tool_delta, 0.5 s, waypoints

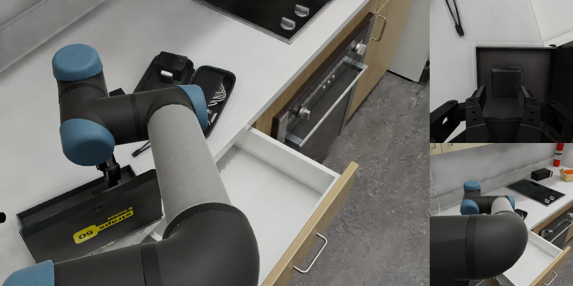R -217 857 633, 1 100 -1, 52 -1 -85, 46. Camera 952, 0 77 64, 100 0 0

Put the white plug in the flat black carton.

R632354500516523454500
